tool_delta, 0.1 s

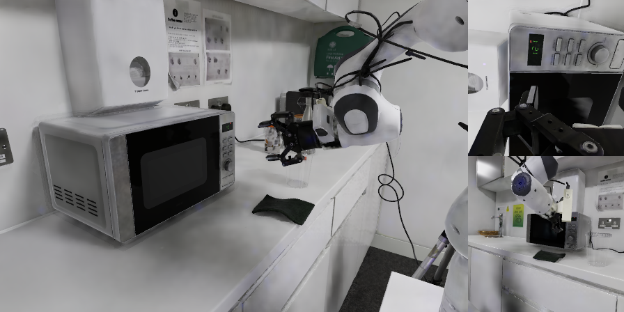R 80 211 849, -85 24 47, 25 97 -4, 88. Camera 395, 0 29 96, 100 0 0

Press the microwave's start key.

R502502503500500500499
